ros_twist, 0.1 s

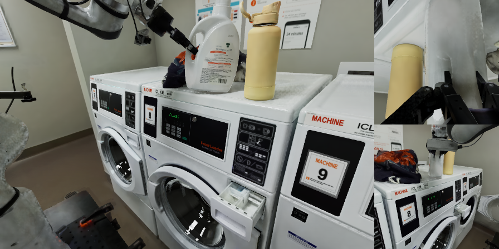R 594 -9 150, 53 -53 -66, 71 70 0, 31. Camera 69 -468 168, 66 64 -40, 68 -73 -5

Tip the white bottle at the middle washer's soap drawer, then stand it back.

twist: {linear: {x: 0.041, y: -0.026, z: -0.035}, angular: {x: -0.01, y: -0.03, z: 0.02}}
gripper: {position: 0.000}
